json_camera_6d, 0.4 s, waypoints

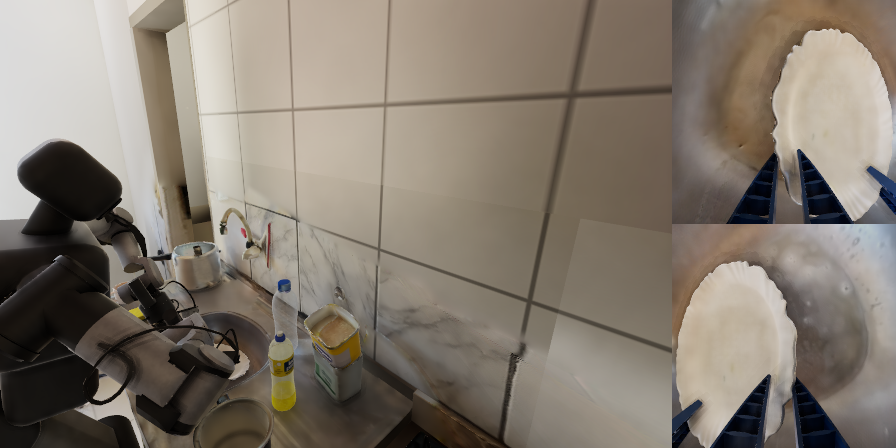R -398 480 979, -4 72 69, 21 68 -70, 19. L -508 443 1091, 45 87 21, 85 -34 -40, 17. Camera 698, 0 -95 -30
{"right": {"position": [-0.398, 0.480, 0.979], "rotation": [0.978, -0.115, 0.175, 0.206, 0.682, -0.702], "gripper": 0.019}, "left": {"position": [-0.508, 0.443, 1.091], "rotation": [0.272, -0.360, 0.892, 0.852, -0.340, -0.397], "gripper": 0.017}}

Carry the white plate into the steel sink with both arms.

{"right": {"position": [-0.401, 0.494, 0.977], "rotation": [0.941, -0.197, 0.274, 0.337, 0.607, -0.720], "gripper": 0.046}, "left": {"position": [-0.515, 0.458, 1.092], "rotation": [0.373, -0.378, 0.847, 0.847, -0.233, -0.477], "gripper": 0.046}}
